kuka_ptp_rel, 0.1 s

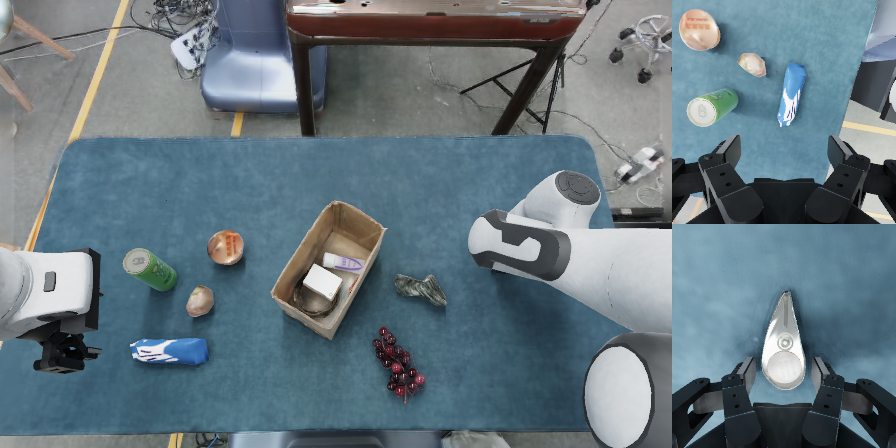R joints -15 30 1 -123 -1 154 36, 548 -386 22, 1 0 -100, -100 8 -1, 51. L joints -17 -45 28 -154 21 111 27, 324 334 304, 0 1 -100, -97 -23 0, 77. Camera 245 -16 875, 39 0 -92, 3 -100 1

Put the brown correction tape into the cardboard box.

R: GRIP(10.2)
L: GRIP(77.2)
